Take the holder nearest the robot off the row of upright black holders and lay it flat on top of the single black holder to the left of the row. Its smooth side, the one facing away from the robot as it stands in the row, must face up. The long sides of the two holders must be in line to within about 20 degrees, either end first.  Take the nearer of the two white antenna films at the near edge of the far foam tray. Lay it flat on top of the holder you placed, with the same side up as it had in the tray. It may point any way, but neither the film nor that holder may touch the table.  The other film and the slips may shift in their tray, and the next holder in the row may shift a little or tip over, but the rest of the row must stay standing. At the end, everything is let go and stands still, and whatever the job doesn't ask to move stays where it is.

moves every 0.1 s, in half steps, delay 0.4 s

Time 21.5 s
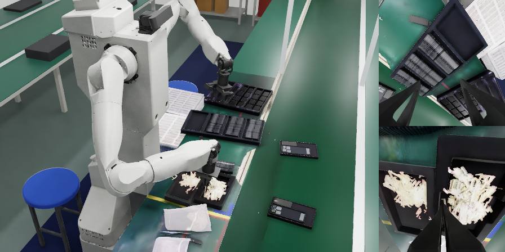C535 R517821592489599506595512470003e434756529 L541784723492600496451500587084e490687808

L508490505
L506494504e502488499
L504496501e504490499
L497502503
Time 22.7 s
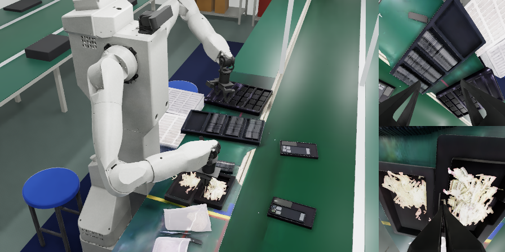C535 R517821592489599507595512470003e434757529 L544782725493600496451500587084e489685808

R505506502
R504508501
R501508502
R498508501
R498508501
R498508501
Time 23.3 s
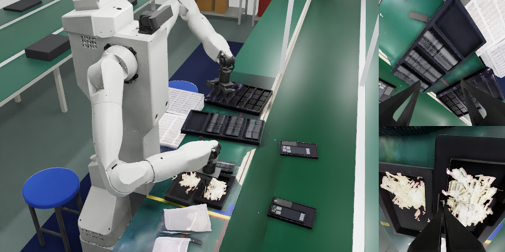C535 R518822592489599507595512470003e434757529 L544782725493600496451500587084e489685808

R498508501
R498506501
R500506500
R500506500
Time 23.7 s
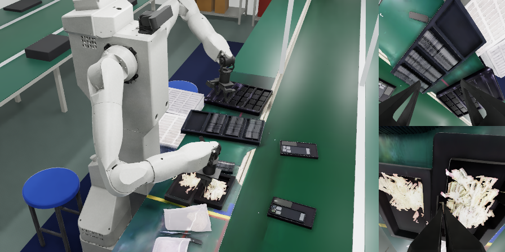C535 R518823592489599507595512470003e434758530 L544782725493600496451500587084e489685808

R500508500
R498508501
R498508501
R500500500
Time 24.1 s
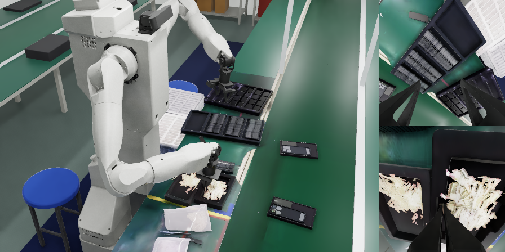C535 R518824592489599507595512470003e434758530 L544782725493600496451500587084e489685808

R500500500
hold
hold
R500502500500500500506
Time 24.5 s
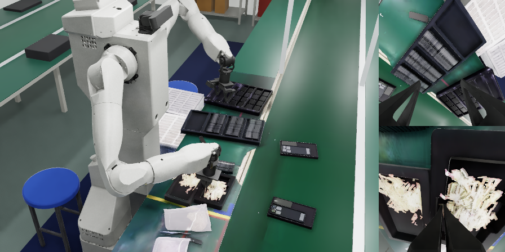C535 R518825592489599507595513470003e434758530 L544782725493600496451500587084e489685808

R500502500500500500506
hold
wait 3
R500500500500500500509
R500500500500500500509
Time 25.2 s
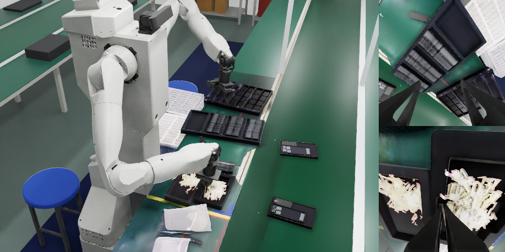C535 R518824592489599507595513470007e434758530 L544782725493600496451500587084e489685808

R500500500500500500506
R497500499
hold
hold
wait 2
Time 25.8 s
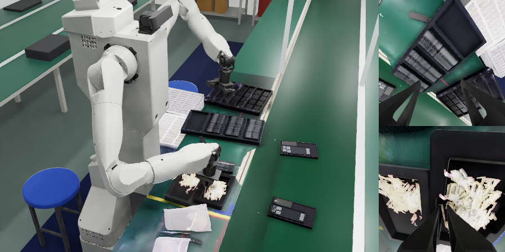C535 R518825592489599507595512470016e434758530 L544782725493600496451500587084e489685808

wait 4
R501490502
R501482502
R502474499
R504468499
R494472500509502501517
R483482500517504505517
R470490500520504508525
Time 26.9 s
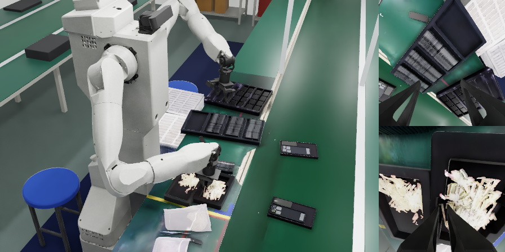C535 R517824593488599508594514470016e434758530 L544782725493600496451500587084e489685808

R464496500521502510517
R463496505521502510525
R474494503518502508518
R481494501513502506509
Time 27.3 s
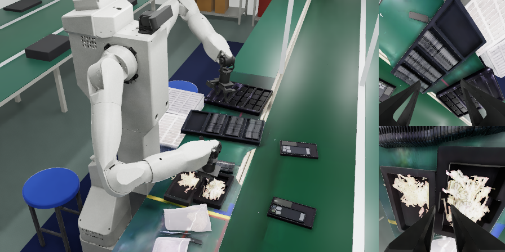C535 R516818594486598516594518470036e432757529 L544782725493600496451500587084e489685808

R491504499505502502500
R497512499e499492492
R500512500e504490492
R502510495
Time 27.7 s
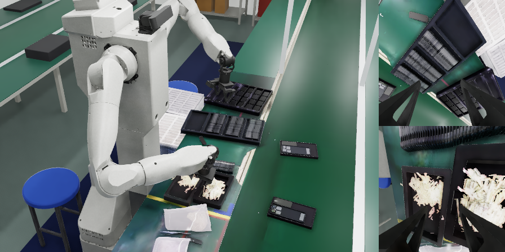C535 R509817595480593529592529473065e426757528 L544782725493600496451500587084e489685808

R510506492
R509506495
R506504498
R506502498
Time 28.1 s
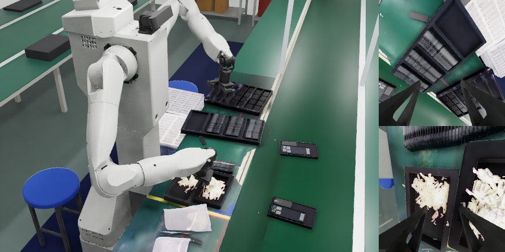C535 R506820596478592531591531474065e425757527 L544782725493600496451500587084e489685808

R506500498
R506498500
R506498500
R506498498
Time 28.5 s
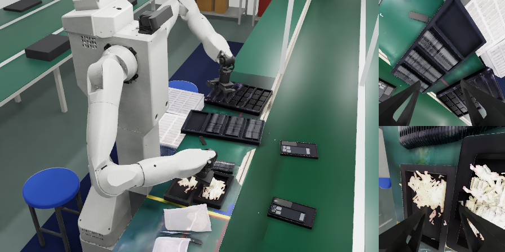C535 R507821595478593531591531473065e425757527 L544782725493600496451500587084e489685808

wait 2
R499500503
R493500505
R491500503
R491500503
R492504503
R496504501
R498504501
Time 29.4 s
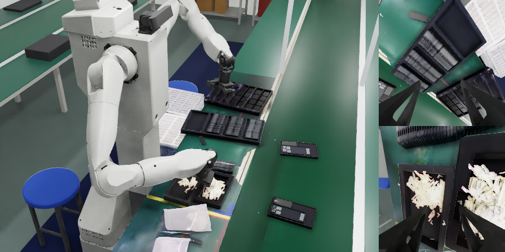C535 R508821595479593531592530473065e424757527 L544782725493600496451500587084e489685808

R498504501
R498506501
R498506501
R498506501
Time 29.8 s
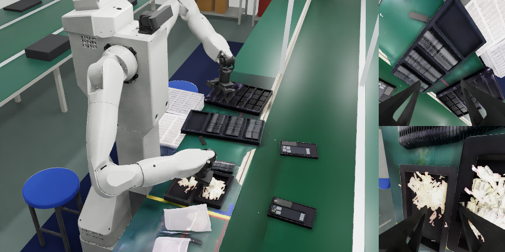C535 R507822595479593531592529473065e424757528 L544782725493600496451500587084e489685808

R497506499
R499508498
R497510499
R500500500
R500500500
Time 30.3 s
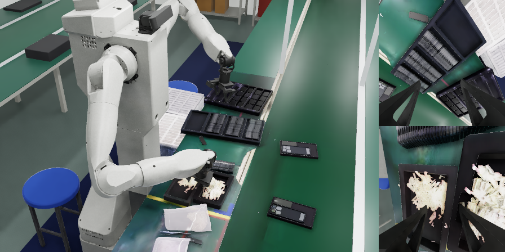C535 R507822595479593531592530473065e424757528 L544782725493600496451500587084e489685808

hold
hold
hold
R499500498
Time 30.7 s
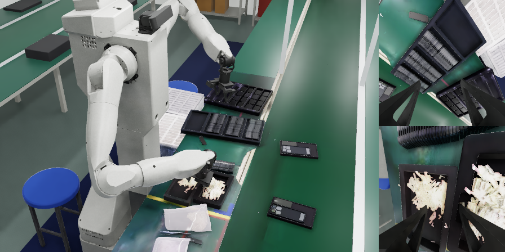C535 R507822595479593531591530473065e424757528 L544782725493600496451500587084e489685808

R499498498500500500509
R500498500500500500509
R502500499500500500505
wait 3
R502500499499500498506
R502498499499500498506
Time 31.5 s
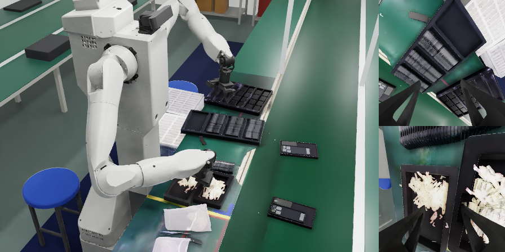C535 R506822596478592532591531473073e424757528 L544782725493600496451500587084e489685808

R502498499499500498509
R504498499499500498507
R504498499500500500509
R504498499500500500507
hold
R504502499
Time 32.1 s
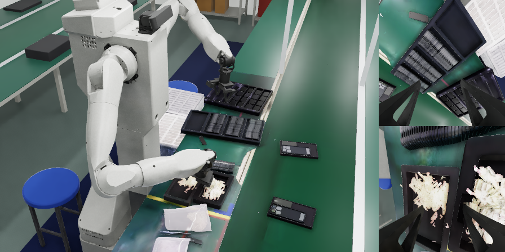C535 R506821596478592532591531473082e424757528 L544782725493600496451500587084e489685808

R504502499
R503502497
R503502497
R504502499
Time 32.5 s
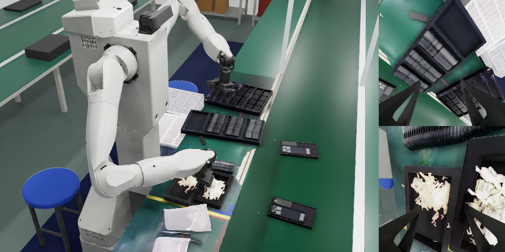C535 R506821596477592532591532474088e424757528 L544782725493600496451500587084e489685808

R504502499
R503502497
R505500496
R506500498
R506498498
R501496497
R502486499500500500493
R502476499500500500493
R513478500493494494481
R519486499485490488485
R526490501482488485478
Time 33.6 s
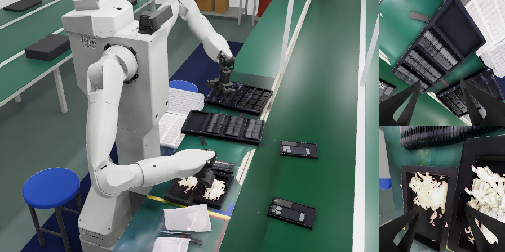C535 R507821595479593532591530473088e424757527 L544782725493600496451500587084e489685808

R527490503484488485486
R529490502483488483479
R527490505483488483486
R525490506484488485478
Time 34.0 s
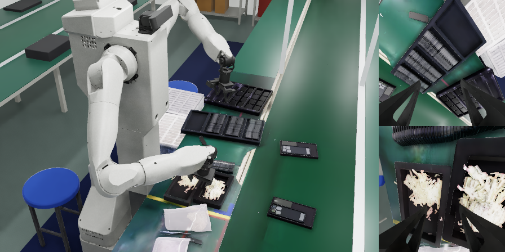C535 R510820593484596523594522474062e426755526 L544782725493600496451500587084e489685808

R524490506484490487486
R517490505490494491494
R508496505
R502506506
